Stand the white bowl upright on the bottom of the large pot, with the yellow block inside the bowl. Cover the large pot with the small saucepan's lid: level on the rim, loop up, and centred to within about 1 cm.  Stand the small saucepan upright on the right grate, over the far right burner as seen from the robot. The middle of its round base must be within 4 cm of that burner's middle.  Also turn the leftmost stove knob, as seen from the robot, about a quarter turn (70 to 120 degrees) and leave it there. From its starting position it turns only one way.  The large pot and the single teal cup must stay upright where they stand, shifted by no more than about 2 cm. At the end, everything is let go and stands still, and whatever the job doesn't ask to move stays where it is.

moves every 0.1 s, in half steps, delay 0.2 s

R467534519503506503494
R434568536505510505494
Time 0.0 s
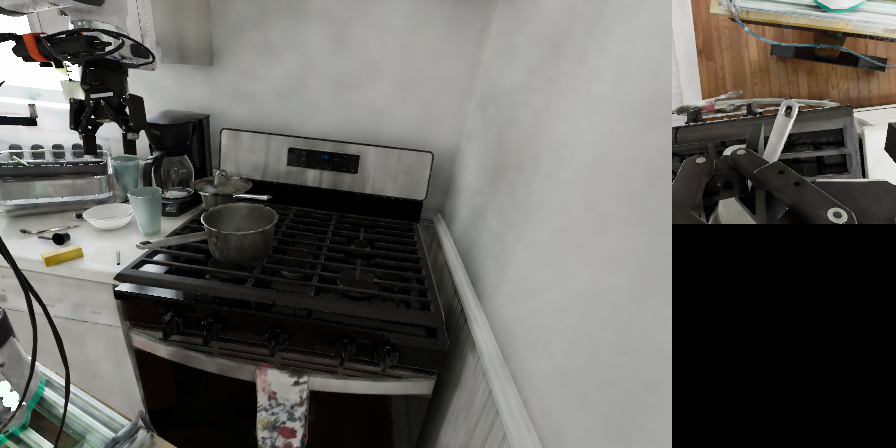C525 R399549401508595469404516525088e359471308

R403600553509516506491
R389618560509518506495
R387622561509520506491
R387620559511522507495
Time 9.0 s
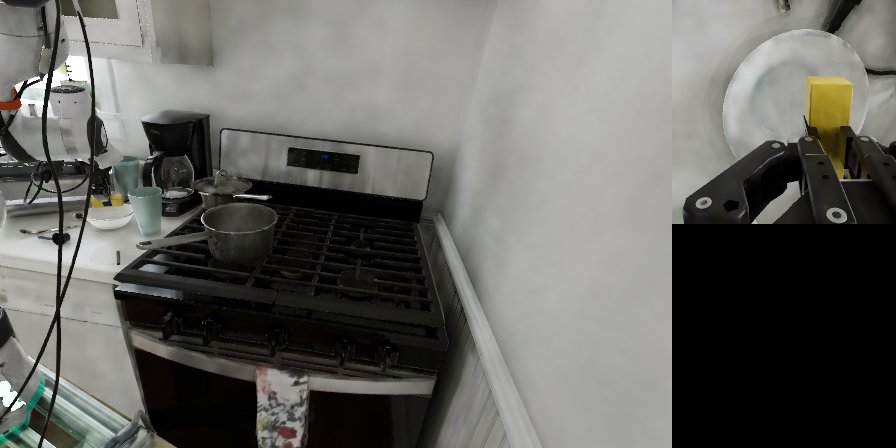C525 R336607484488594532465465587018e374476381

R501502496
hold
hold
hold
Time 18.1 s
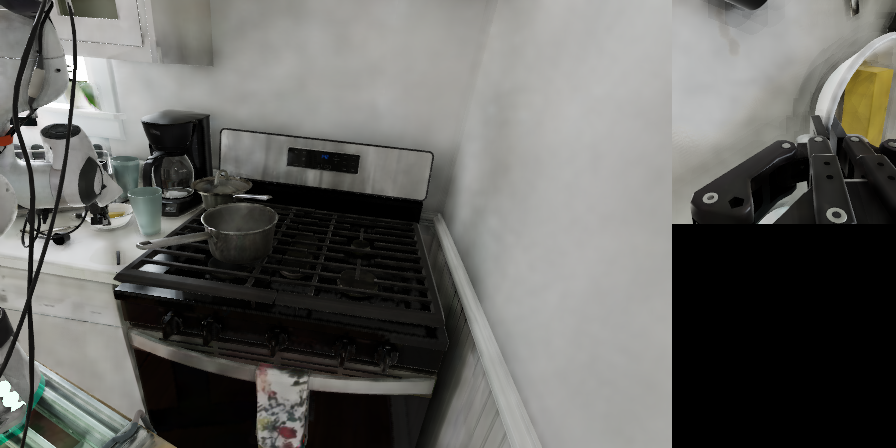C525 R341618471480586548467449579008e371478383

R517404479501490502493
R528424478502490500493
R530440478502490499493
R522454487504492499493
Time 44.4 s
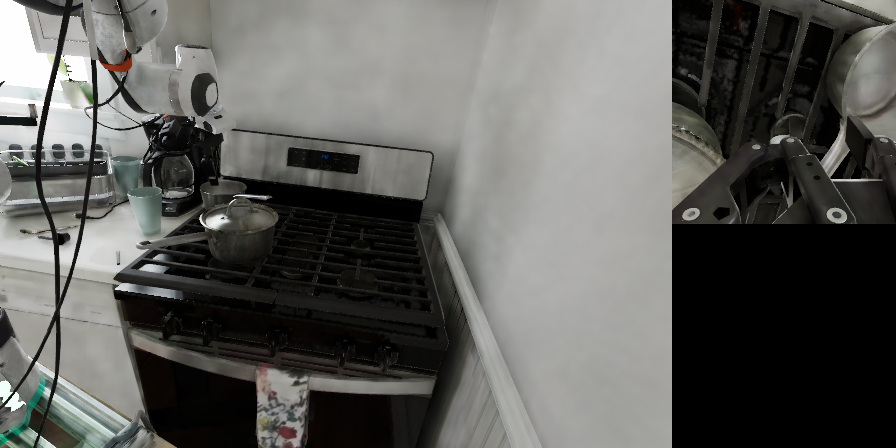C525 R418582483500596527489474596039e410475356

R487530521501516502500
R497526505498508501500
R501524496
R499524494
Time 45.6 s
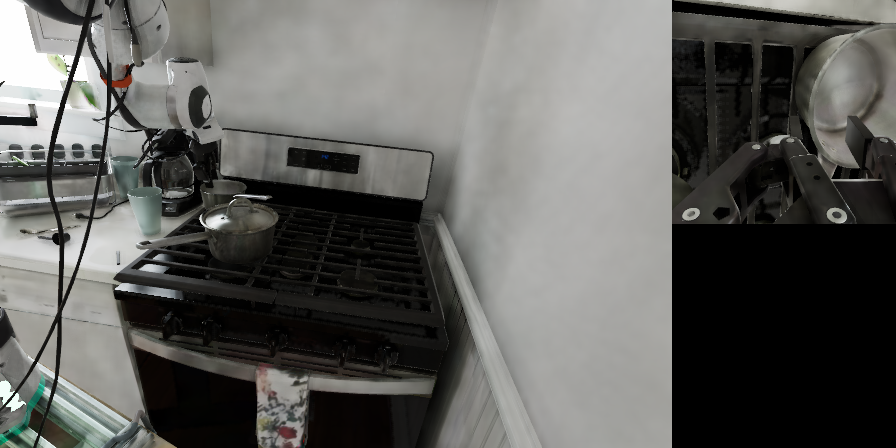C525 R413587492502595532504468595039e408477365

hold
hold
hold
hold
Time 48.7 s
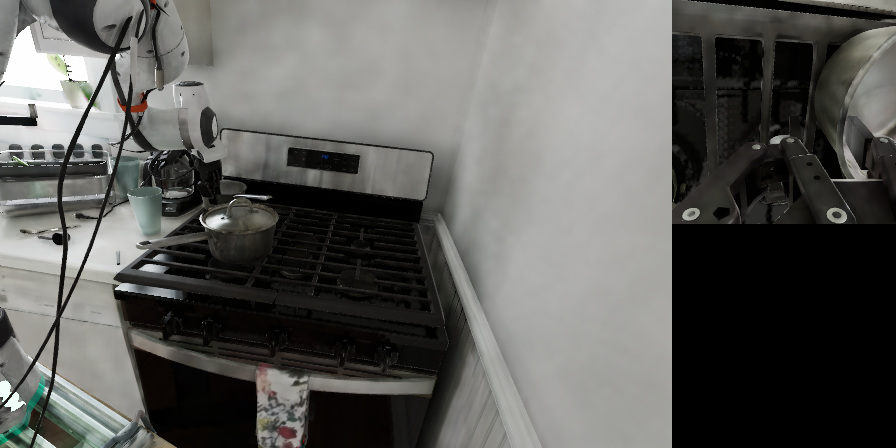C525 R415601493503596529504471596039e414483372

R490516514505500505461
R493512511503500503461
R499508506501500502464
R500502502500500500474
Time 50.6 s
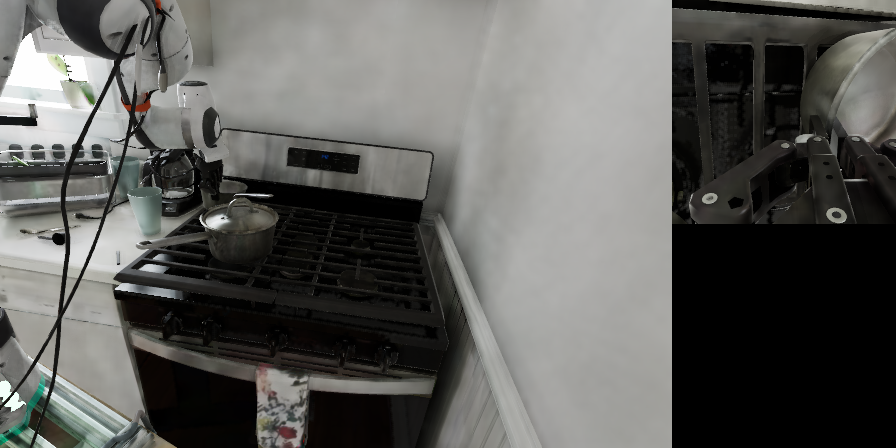C525 R416600494501596529509471595009e415484372

R596458492503520495491
R583460497503518495491
R587460498503520497491
R588458501503522497491
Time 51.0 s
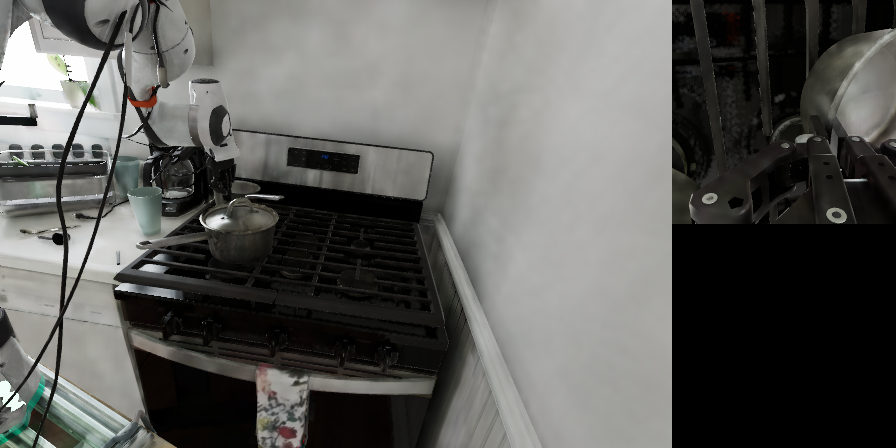C525 R427599491504596528517472595009e415482369

R597458501503526497491
R581458505505522497491
R583458504504522499491
R588460503504524499491
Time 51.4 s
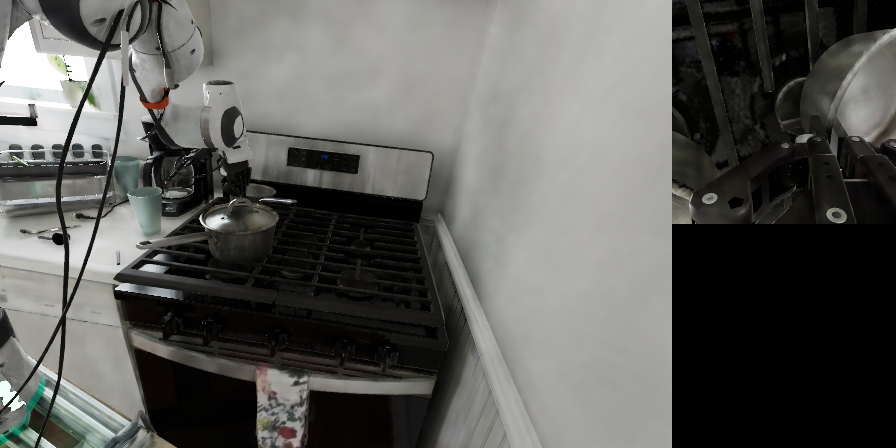C525 R437599488507596526524473593009e416483368

R598462501504526499491e496498499
R581464507506520499491e496498501
R583464508506520499491
R584462510506522499491
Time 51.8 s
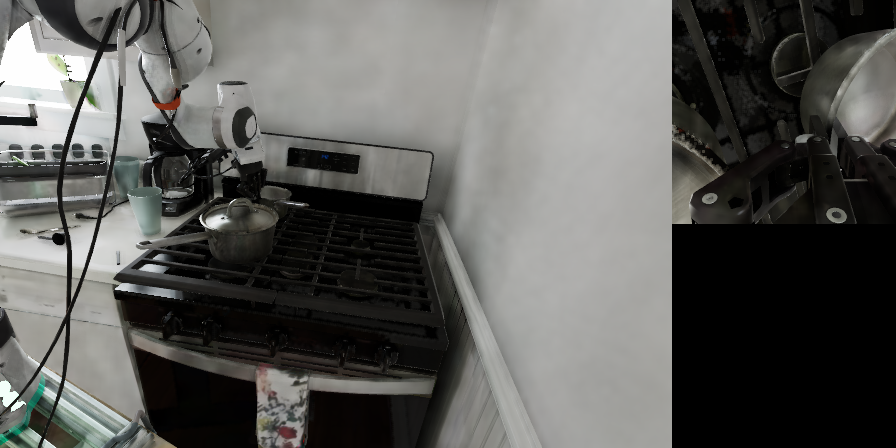C525 R451598485510596525536473590009e417483368

R592462510504524499491
R577464514504520499491
R581466513506520499491
R583468514506522499491
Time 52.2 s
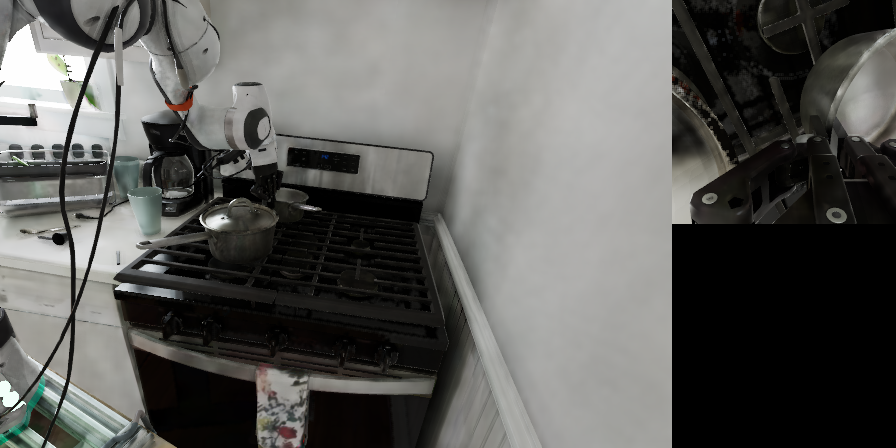C525 R463598482513596523545473585009e418484367

R594470510506524499491
R579470513506520499491
R583468514506520499491
R587468513506522499491
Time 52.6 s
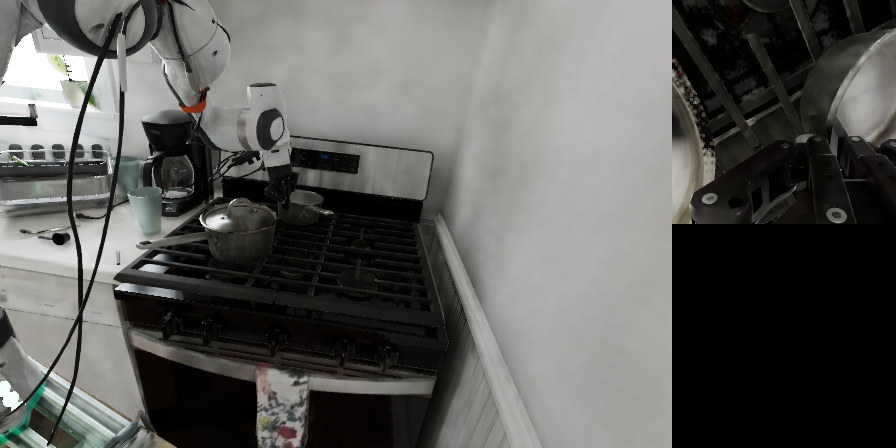C525 R474597480516596522553473580009e420486368

R598466511507524498491
R581466513507520498491e506514516
R585466512507520498491e508516516
R588466511507522498491
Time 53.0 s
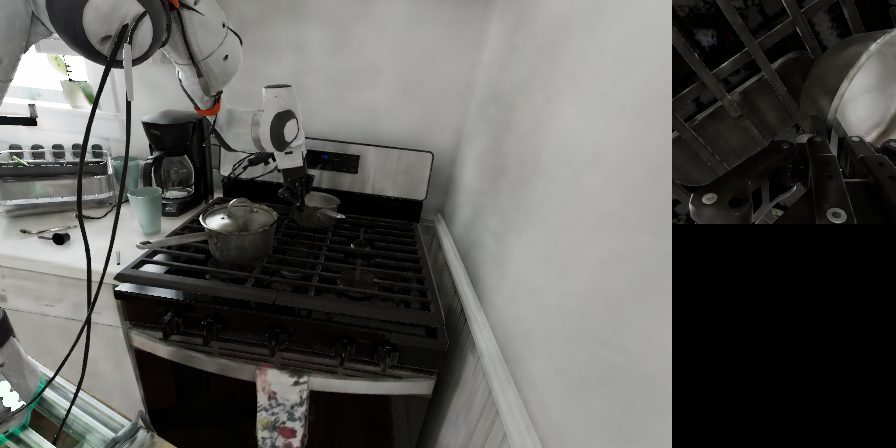C525 R485597478519596521561472574009e423488368

R597464509507524498491
R581466513506518499491
R585468512506520499491
R590468511506522499491
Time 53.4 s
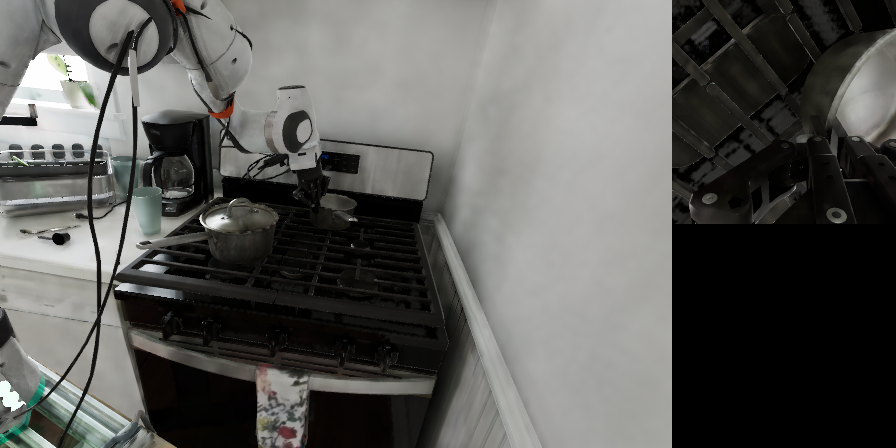C525 R497596475522596519568471568009e425491370

R599468509507524498491
R584468512507518498491
R573484513508516500491
R560498516506514499491
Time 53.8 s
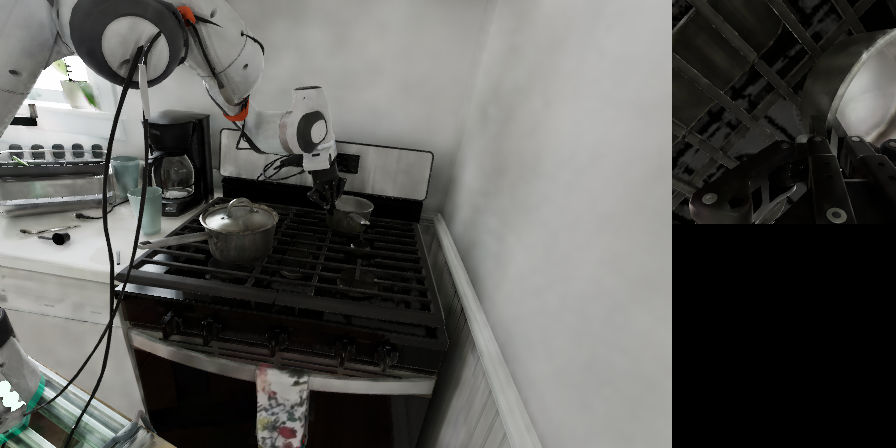C525 R508596473525595517574470560009e428494371

R552506517506512499491
R545506519506510499491
R534502521506506499491
R528498521507504498491
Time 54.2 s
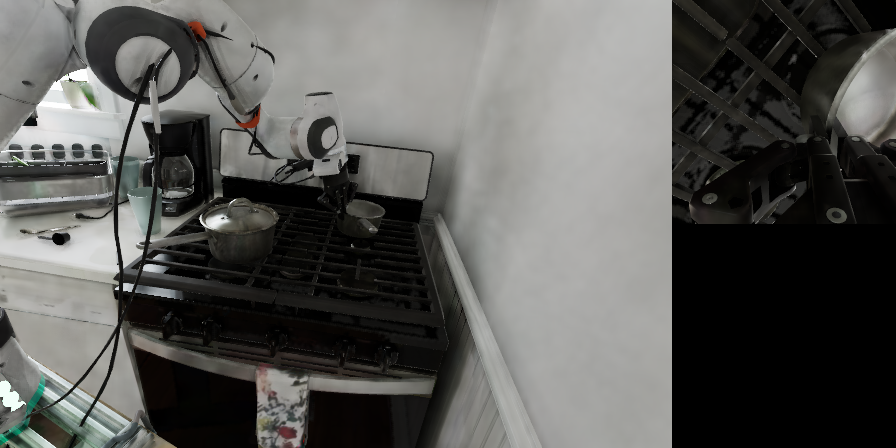C525 R515599472526595516578470555009e430498372

R523492522505502497491
R520488519505502497491
R518494519505502497491
R517500516505502497491
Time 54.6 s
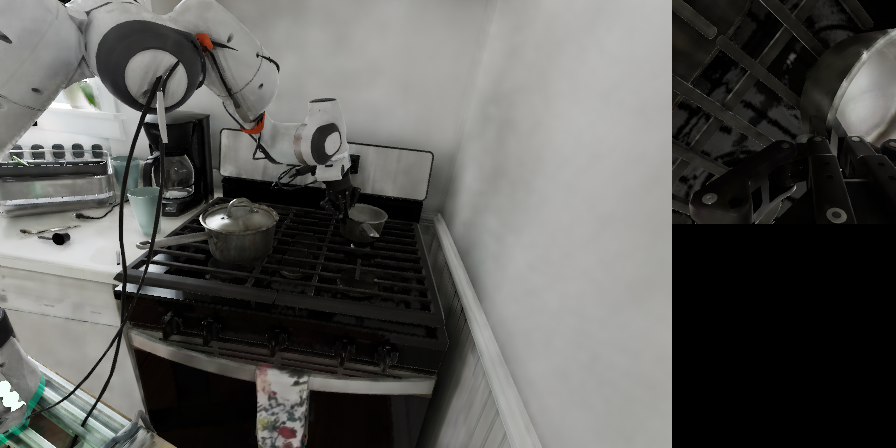C525 R517602472526595516579470554009e432501373

R517506514
R515512514
R515510514
R515508514
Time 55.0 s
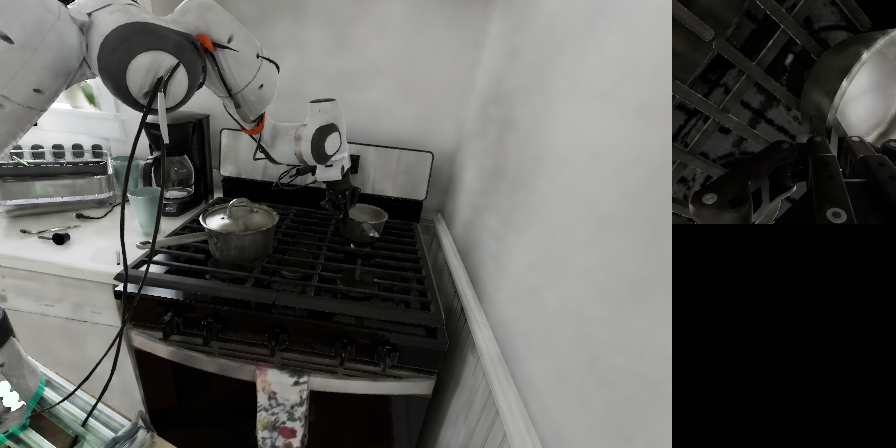C525 R517602473526595516579470553009e432501374

R517506514
R518504512505500497491
R518502512505500497491
R516500512
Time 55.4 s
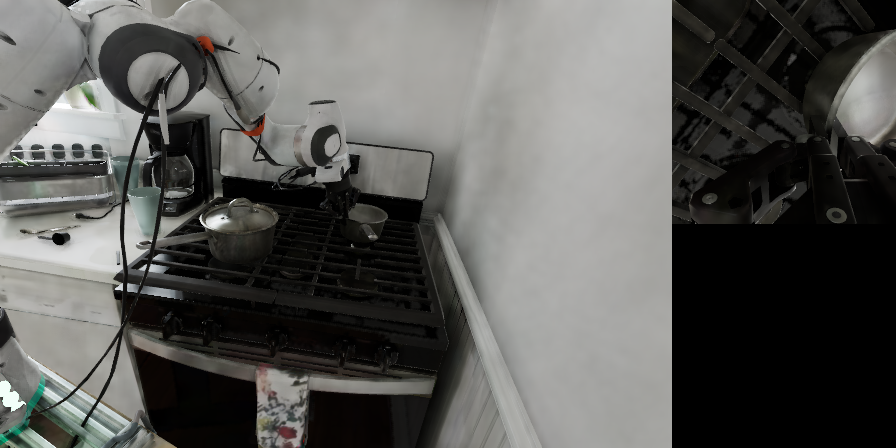C525 R517603473526595516579470553009e432502374

R512500509
R506500508
R503500505
hold
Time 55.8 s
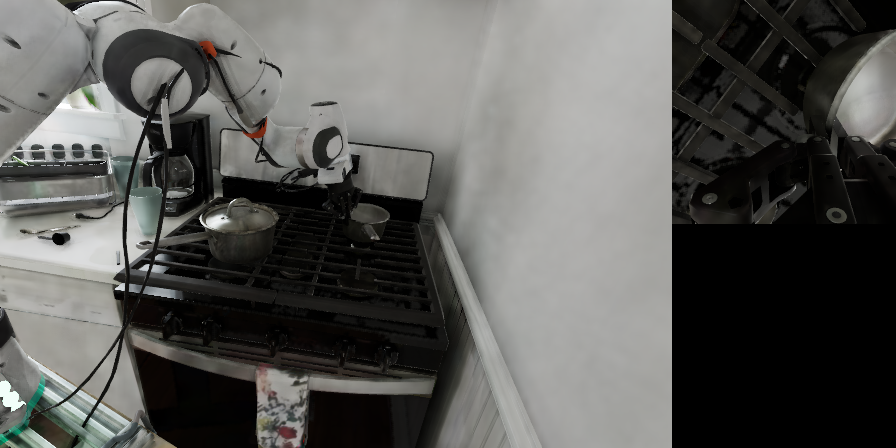C525 R519603474527595517579468552009e433503374

hold
hold
hold
R500500500500498500524
R500500500500498500524
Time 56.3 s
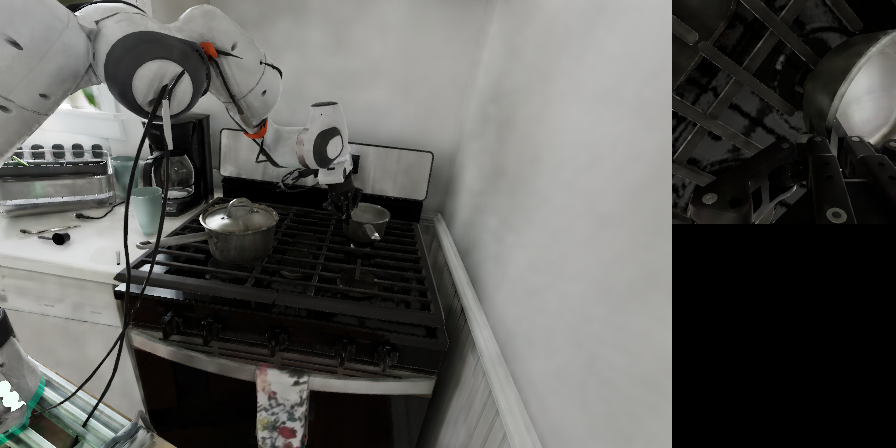C525 R519603475527595518579468552009e433503375

R500500500500500500524
R499500498500500500515
R497500497500500500506
R497500497
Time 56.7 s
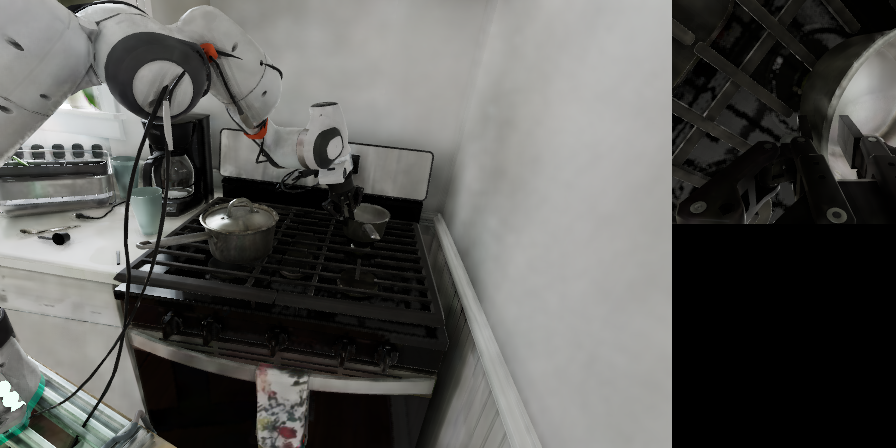C525 R520603475527594518579467552030e433503375

R497500495
R497500495
R497500495
R497500497
R497500497
R497500497
R484464488
R472430479500498500500
R450420453502478500500
R425422426506460501500
R409450400508444502500
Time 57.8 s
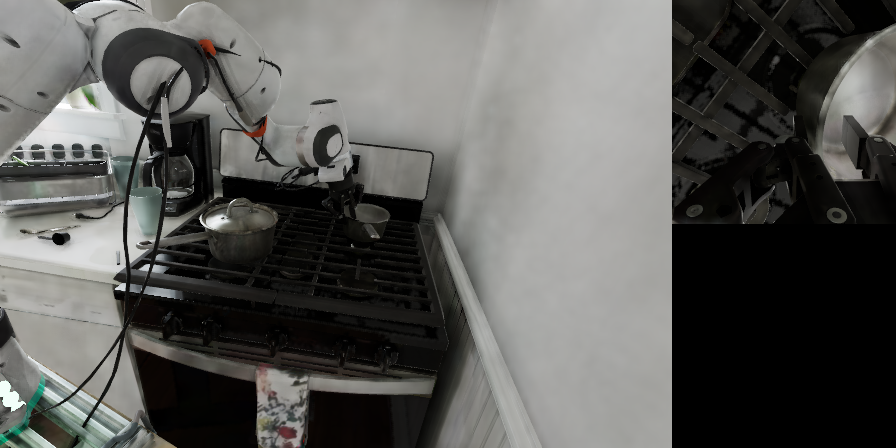C525 R519600475528594519578466553033e432501373

R401476382510438500500
R396494376511434498495
R394500378511432498495
R395500380509430496494
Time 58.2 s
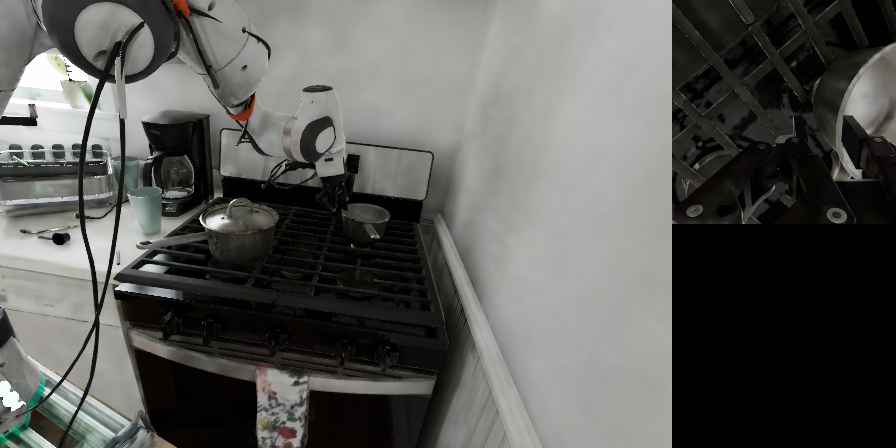C525 R511592465522593531561462570032e429490360

R399496381508430494500e454448384
R408496379506430491495e451456387
R413496376505430489500
R422498370502430484495
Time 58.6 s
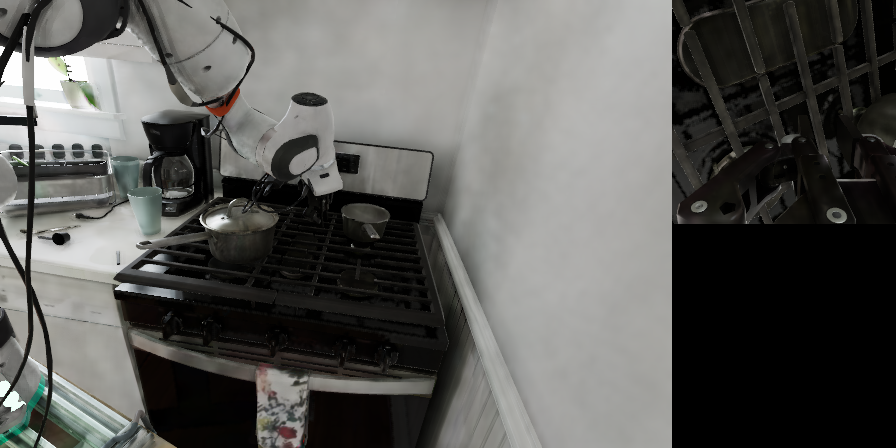C525 R498594449510590542533457584025e426484341

R427500365498430483500
R433502360494430480495
R440502358493430480500
R443502359491430477495
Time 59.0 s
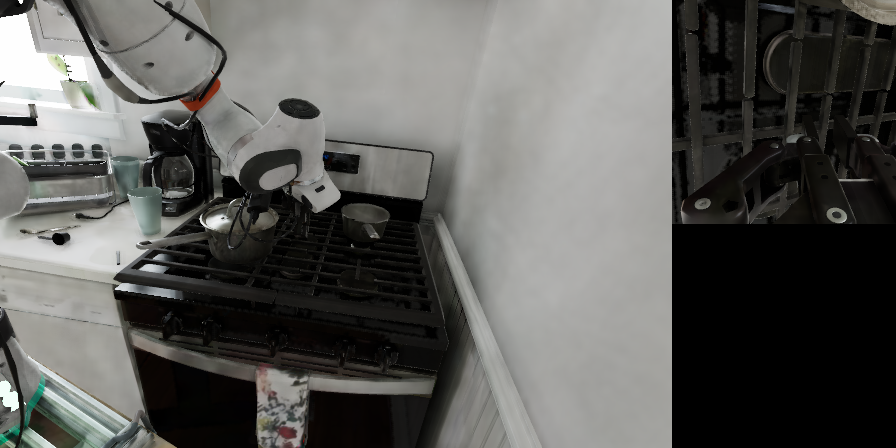C525 R488595430502590545498456590019e420480324

R445504361492430475500e427494402
R439508376495430478495e433504404
R433514387496428481500
R422524407500428484495
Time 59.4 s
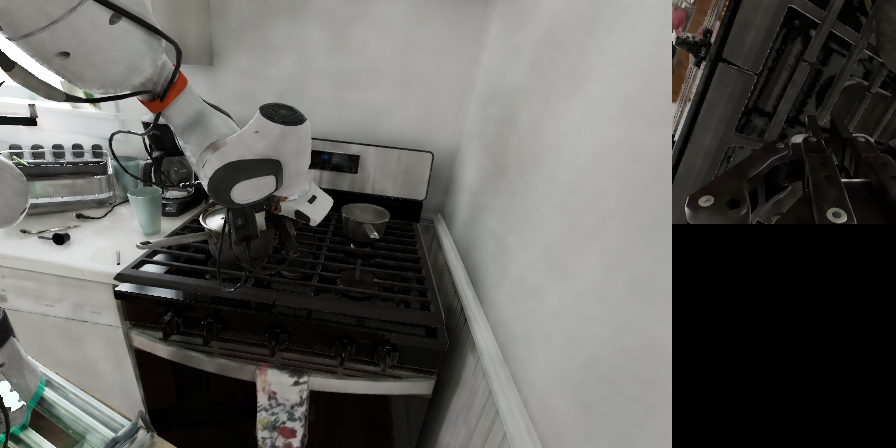C525 R479598408498592539463463585014e411479310

R414528422503426486500
R405536442508426492495
R398540455510426494500
R395544466511426498495
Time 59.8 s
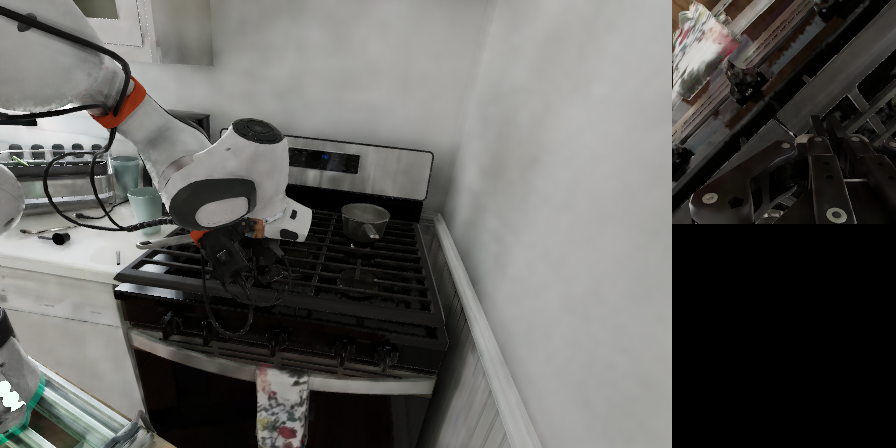C525 R467605393491593535433469567008e404481299

R394550472511426498500
R392558478511430498500
R393566484509434496500
R400572498506452491500
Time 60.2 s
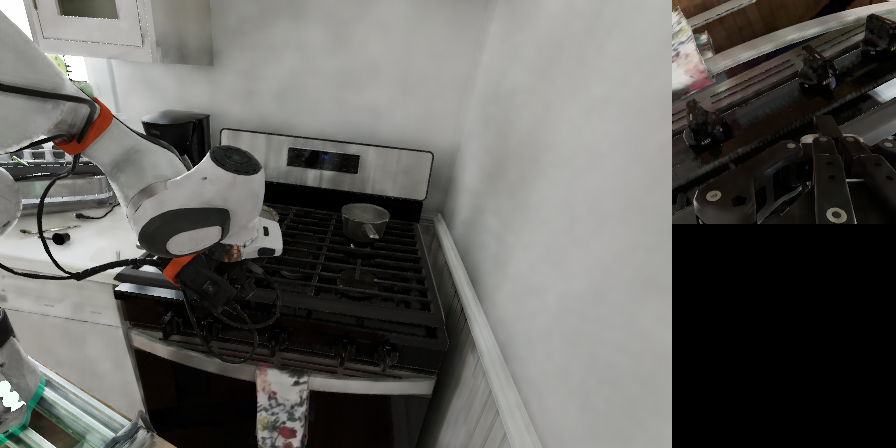C525 R450613387479592533413467538002e403486291

R412576516504466484500
R427576530501482480490
R440578529495490476498
R462568520491496479498e579454659
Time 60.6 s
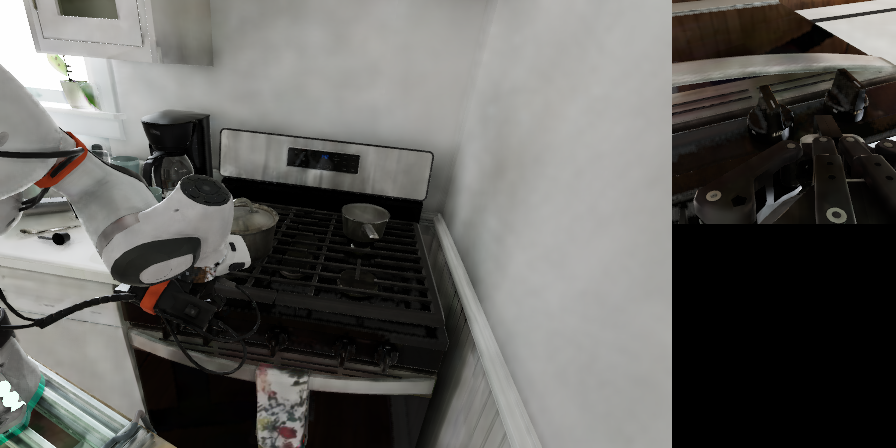C525 R432625388473591532406468514002e408489291

R485556513488498481500e567462656
R507536506490500483500
R520522501493500486500
R500500500500500500500
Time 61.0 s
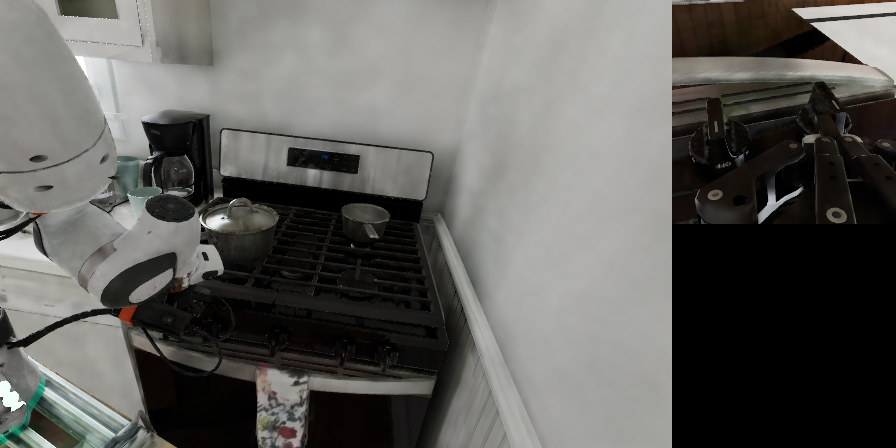C525 R421635393477592531405472511000e421487306

R500500500500500500500
hold
hold
R508500500499500504500
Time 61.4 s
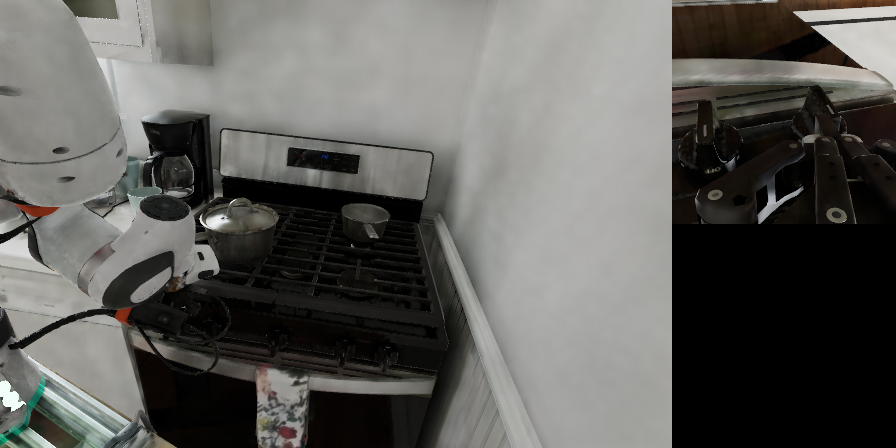C525 R419636393477593530404473511000e422486310

R515500497498502508500
R519498496499502512500
R521498497499500512500
R524502502503500515500
R528504505504500517500
R523508508503500513500
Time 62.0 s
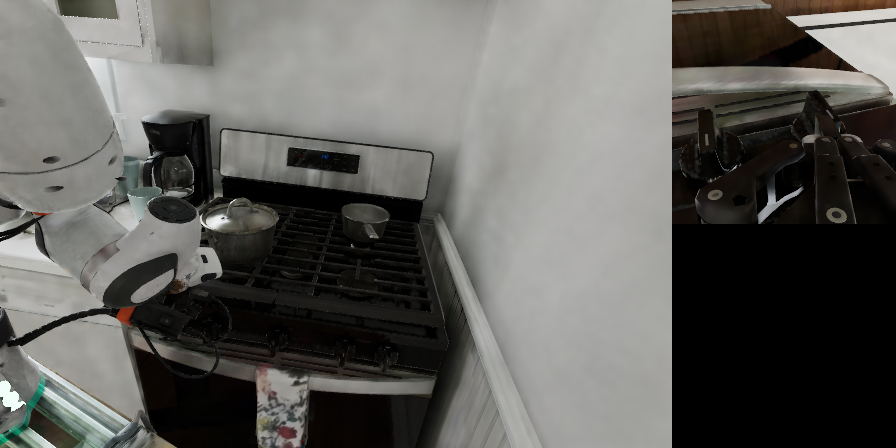C525 R420636392474592529406469512000e422488307

R500500500500500500500
hold
hold
hold
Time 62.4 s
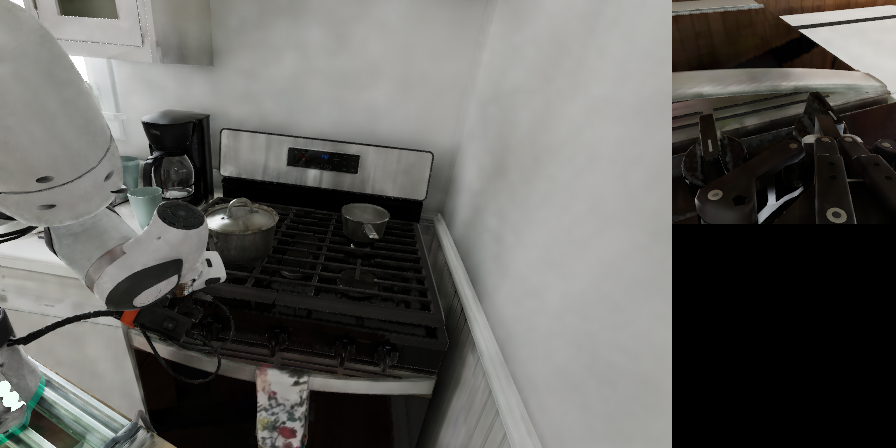C525 R420636392471591530407466513000e422490303

hold
R506498499
R512498501
R512498501
R514500501
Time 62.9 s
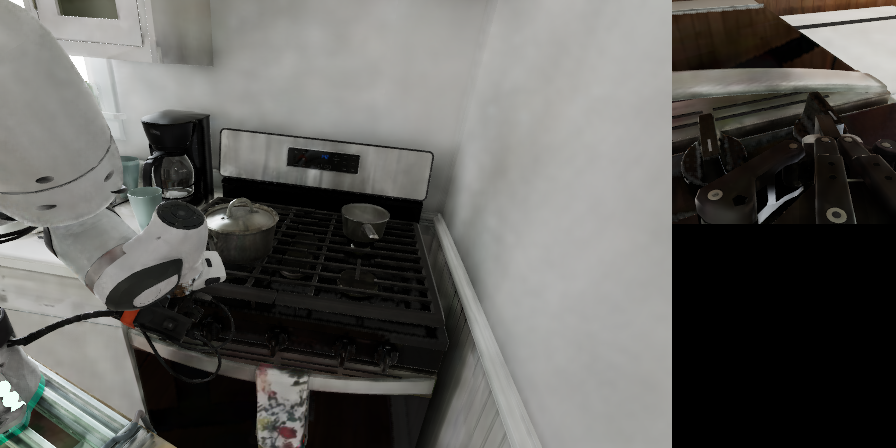C525 R420636392471591530407466512000e422491303

R516502502e504510491
R514506503e510514492
R513510505
R513510505
R515508508
R514506510
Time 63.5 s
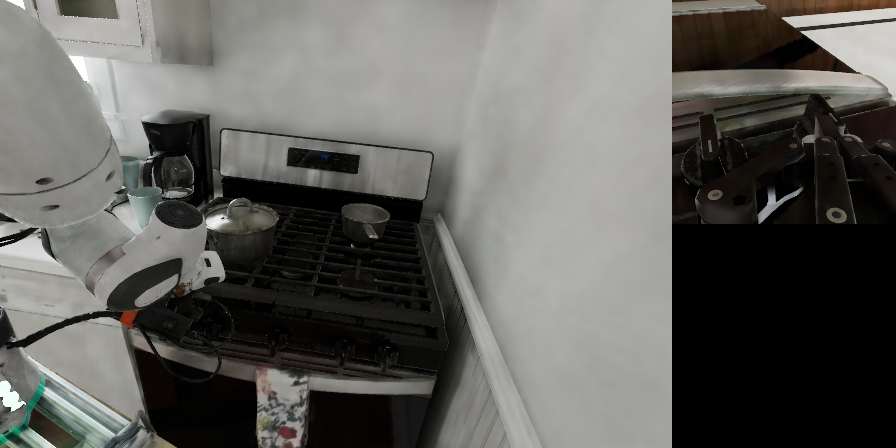C525 R420637392472591529406467512000e423491303

R515504508
R513504507
R513504507
R513502507
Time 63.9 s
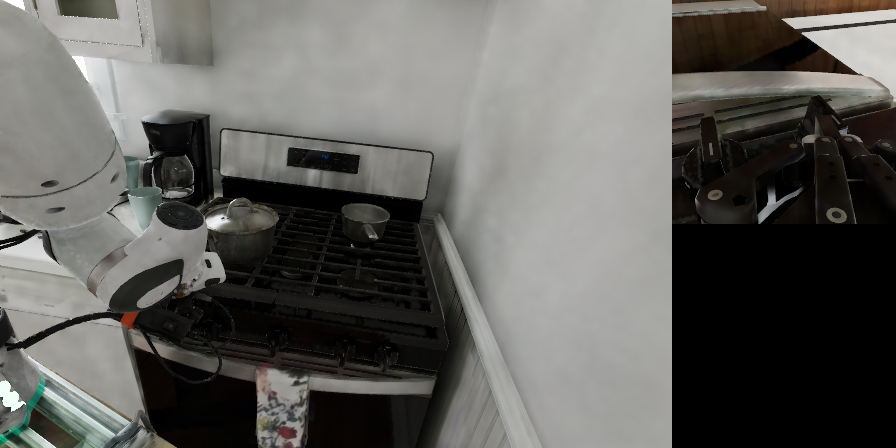C525 R420637392472591529406467512000e423491303

R511502505
R508502502
R504502499
R501502496
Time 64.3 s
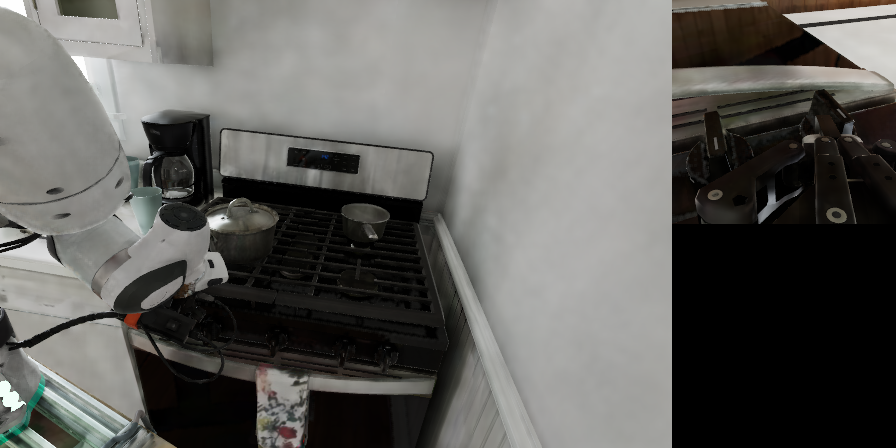C525 R421637393472591530406467512000e424492303

R499502496
R499502496
R499500496
hold
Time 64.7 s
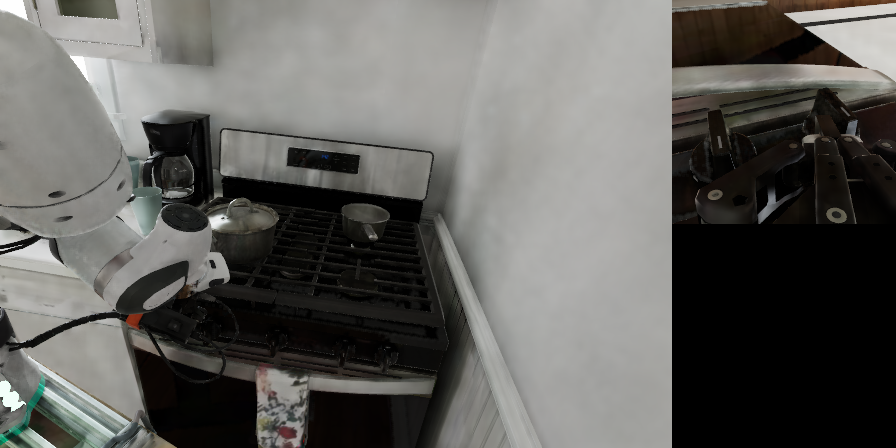C525 R422638393472591530406467512000e424493302

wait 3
R492500500501500502500
R483500502501498504500
R479500503502498507500
R472500506502498507500
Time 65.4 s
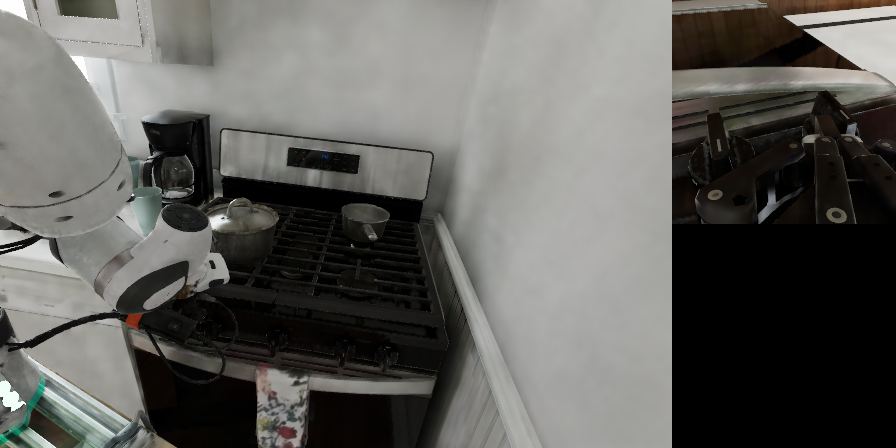C525 R421638393471591529407467512000e425493302

R468498507502500507500
R463498508502500507500
R461498507502500507500e502514484
R455494508504500509500e500514482
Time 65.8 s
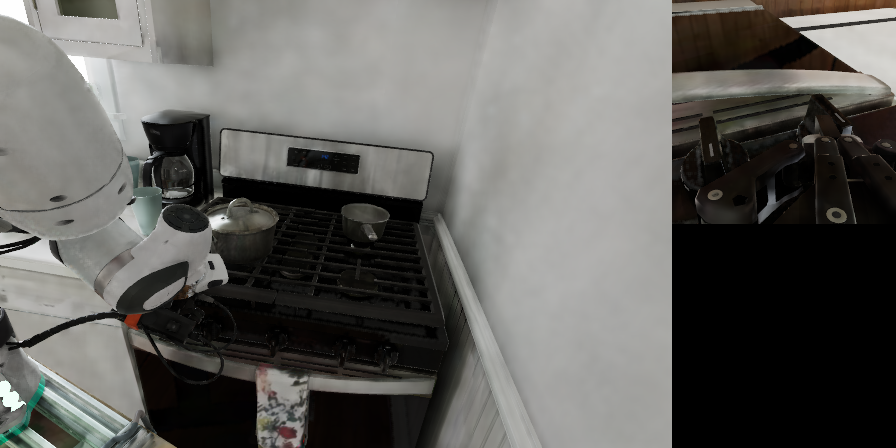C525 R420638393470591529407465512000e425494302

R453494507504500509500
R451492507503500511500
R449492506503500511500
R449492506503502511500
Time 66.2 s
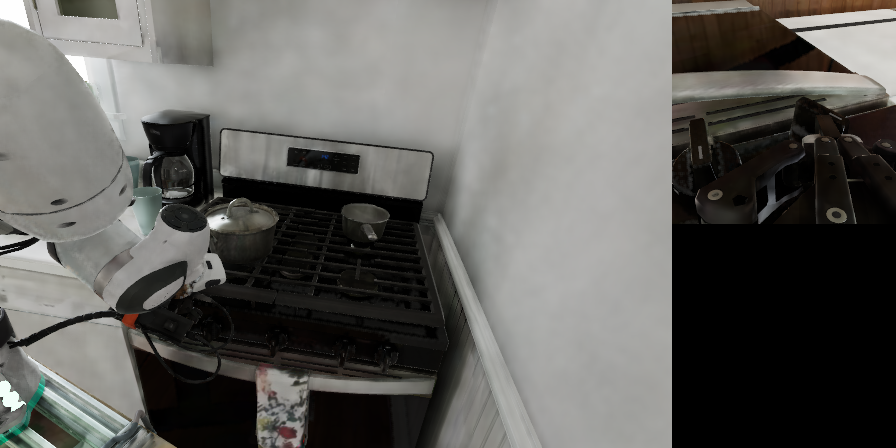C525 R418638393469591528407465512000e425494302

R455496508504502509500e502520476
R462500505504502509500e505522479
R470504505504502507500
R477506503504502507500
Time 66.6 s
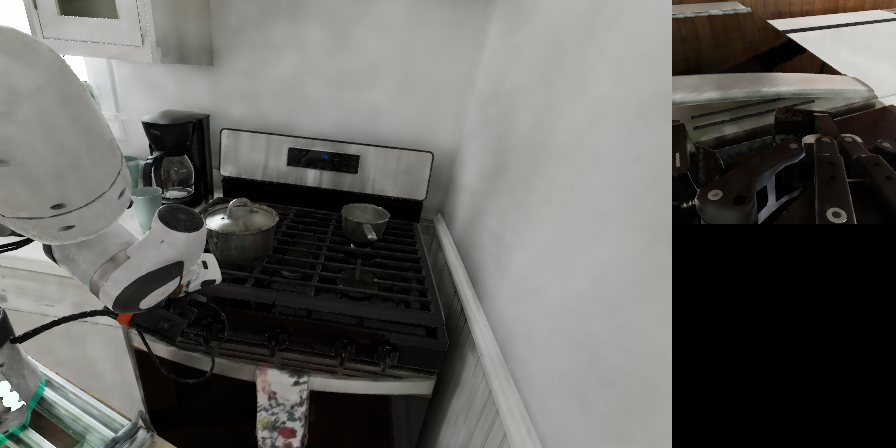C525 R415638393467590528408463512000e426495301

R481504504505502505500
R483504502
R485502503
R487502503
